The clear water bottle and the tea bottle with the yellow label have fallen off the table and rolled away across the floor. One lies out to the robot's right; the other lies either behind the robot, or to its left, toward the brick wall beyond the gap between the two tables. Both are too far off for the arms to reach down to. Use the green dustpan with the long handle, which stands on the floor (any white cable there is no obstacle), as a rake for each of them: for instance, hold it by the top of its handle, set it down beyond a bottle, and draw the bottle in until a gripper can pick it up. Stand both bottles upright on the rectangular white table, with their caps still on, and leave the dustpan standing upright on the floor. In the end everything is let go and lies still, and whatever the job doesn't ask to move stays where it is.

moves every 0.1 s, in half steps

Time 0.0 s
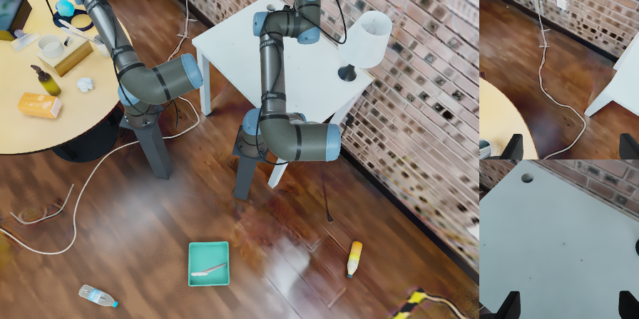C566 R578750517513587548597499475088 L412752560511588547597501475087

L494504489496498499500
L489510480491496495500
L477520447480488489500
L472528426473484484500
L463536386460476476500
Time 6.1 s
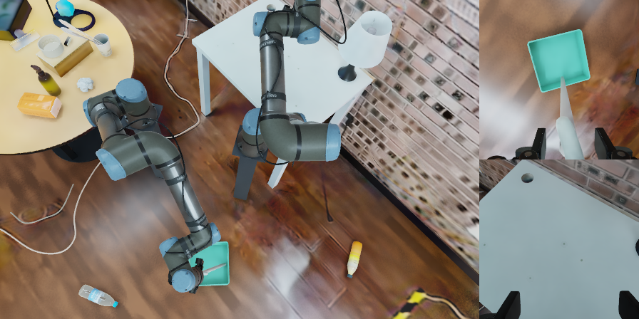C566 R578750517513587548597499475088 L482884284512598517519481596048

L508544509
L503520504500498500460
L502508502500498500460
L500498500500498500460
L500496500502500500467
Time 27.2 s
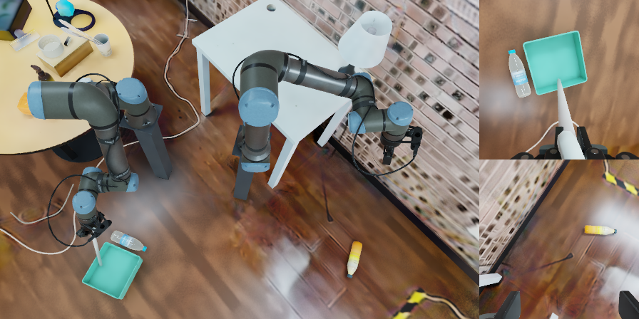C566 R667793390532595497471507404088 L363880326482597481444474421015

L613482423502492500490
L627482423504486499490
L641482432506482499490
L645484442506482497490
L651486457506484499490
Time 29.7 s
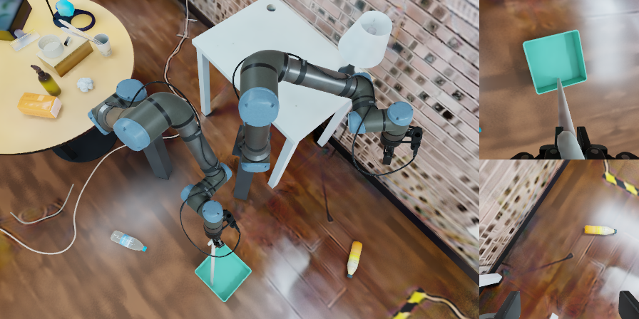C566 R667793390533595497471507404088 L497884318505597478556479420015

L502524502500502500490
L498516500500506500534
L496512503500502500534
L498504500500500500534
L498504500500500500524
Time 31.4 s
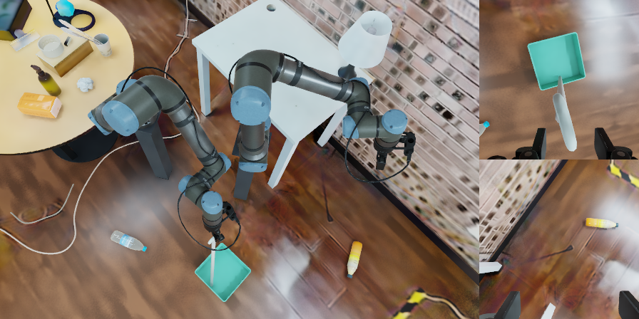C566 R657795386529596502477509403088 L496865323504598478555480419048

R370530446512480510500 L460392531502506498500
R354534439511478508500 L432444529506512501500
R350534439511480506500 L417474524509514503500
R348534438509482505500 L393530517511522504504
R348534438507484503500 L381558515513524506500
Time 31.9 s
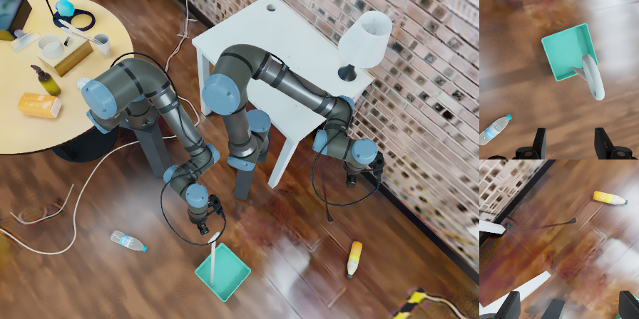C566 R625803372522596514491516402088 L478857328501599484545485412050

R349536442502486500500 L376590512513528508509
R349534442502486498500 L378600510513526508505
R347534444498486498492 L384610507511528508509
R347534444495486497492 L386612507511526508505
R345536446489484498489 L390616506510526511509
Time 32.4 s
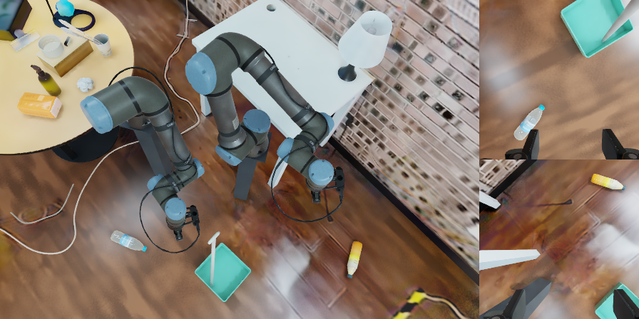C566 R590811358522596515503515401080 L451881330492600494526496404061

R345536446488484498500 L391616506510526511505
R345534446484484501493 L393620505508526511508
R346534448482484501500 L396620507506526509500
R346536450478480504493 L397622505504526510508
R346538452478478504500 L398622507504526510505
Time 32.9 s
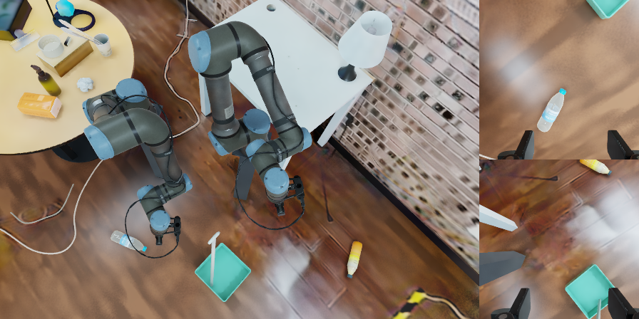C566 R555818346520598504516501401071 L427908332484599502506503400072

R344540452477476508494 L400624506504526510509
R343540455477476510500 L402624506504524510505
R345544456476474514493 L404626506502524510509
R347548458476472516500 L406628507500522510500
R351560457479472520493 L408630509499522508509
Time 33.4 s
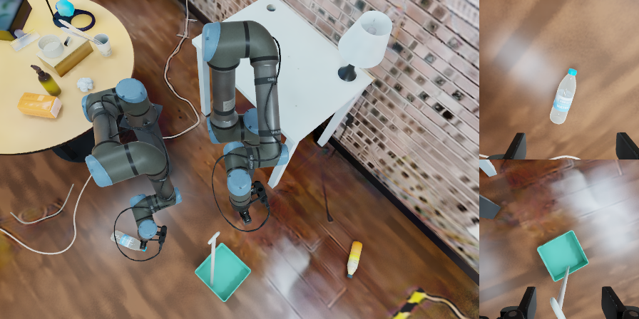C566 R520828335512599489537485408062 L405937334477597507487504401083

R353568457479470520500 L410632509499522508505
R374588460483474519493 L412634508499520508505
R392600461486476516500 L414634510499518508500
R438606470494486511493 L416636510499516506500
R470600475497492507500 L419636511497516507500
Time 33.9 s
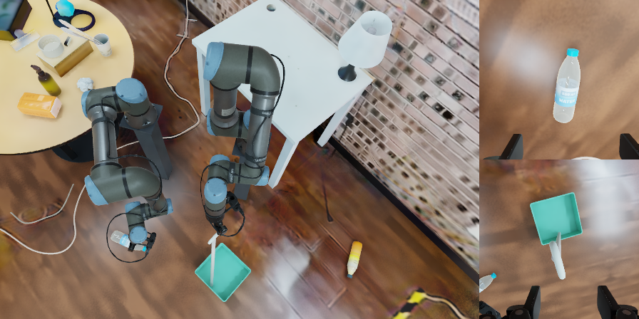C566 R497848325502598479554481418054 L385968336473596510472502404088

R498574488500498502493 L423640513497514507500
R503552493 L427640514499514506500
R504524499 L433640513501510504500
R502512502 L437636512500508502500
L449618512500506502500
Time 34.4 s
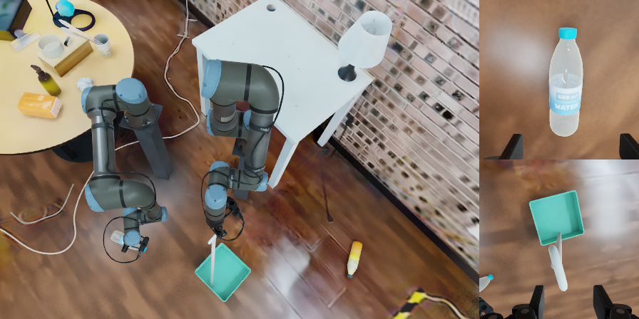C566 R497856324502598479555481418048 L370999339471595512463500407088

L459598511
L475564508
L481544505
L490518504
L496508503
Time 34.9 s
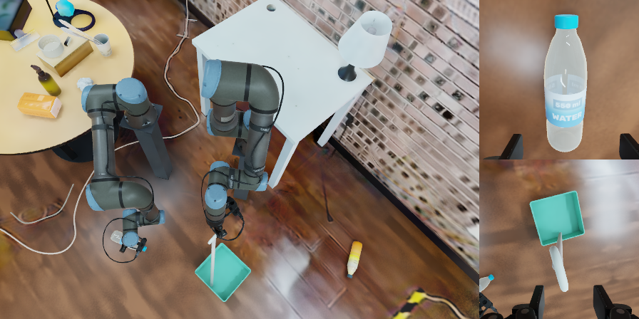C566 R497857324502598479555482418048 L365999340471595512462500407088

hold
hold
hold
R498512498 L496508499
R497524496 L492518501500502498500
R493560493 L483544507497502496500
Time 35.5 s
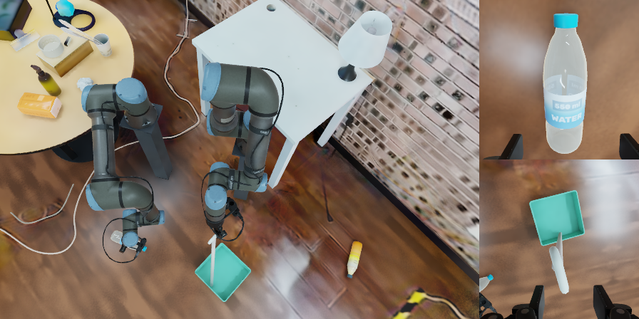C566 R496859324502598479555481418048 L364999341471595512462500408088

R489586492 L478562512497502494500
R490608487 L472586513
R495610483 L470596513
R499596480 L474592514
R501582482 L478578512
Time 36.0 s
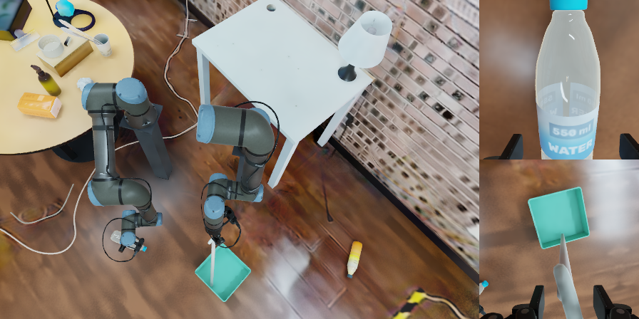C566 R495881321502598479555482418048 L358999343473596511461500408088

R502556486 L483560509
R502544489 L485552507
R501520494500500498460 L489538506
R499508496500500498460 L491530506
R500496498500500500460 L495514505500500500460
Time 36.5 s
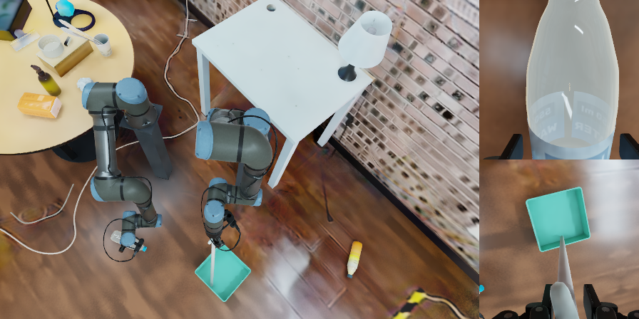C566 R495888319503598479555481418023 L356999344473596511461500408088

R498492498500500500470 L496504503500500500460
R500482498500500500485 L498496500500500500460
R500472498500500500485 L499492496500500500460
R499468496498500500485 L499480494500500500460
R500470498 L499470494500500500460
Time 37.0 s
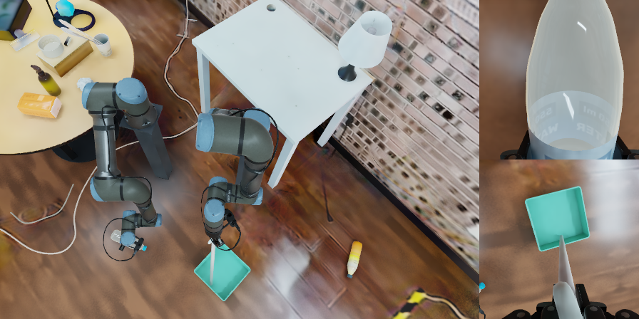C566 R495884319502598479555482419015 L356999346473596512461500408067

R500484498 L499466494500500500460
R500492500 L499470494
L499482494
L501490494
L499498494
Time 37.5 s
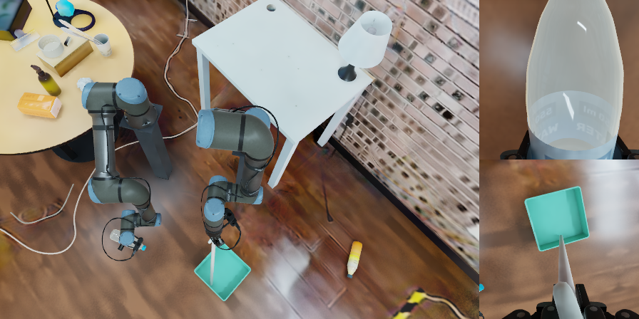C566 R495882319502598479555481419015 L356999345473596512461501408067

L499498494
L499498494
hold
hold
L499498496
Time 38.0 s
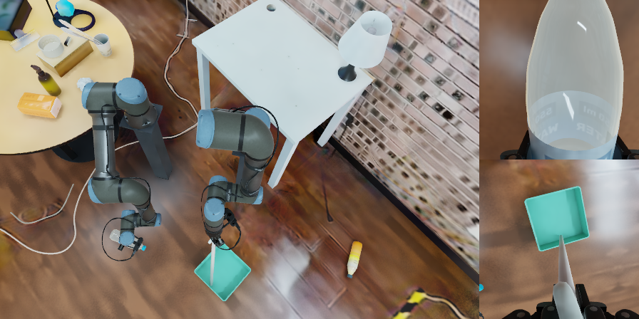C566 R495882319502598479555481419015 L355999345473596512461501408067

L501498496
hold
hold
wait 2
R508496497 L500488498
R517494493502502498490 L500476498
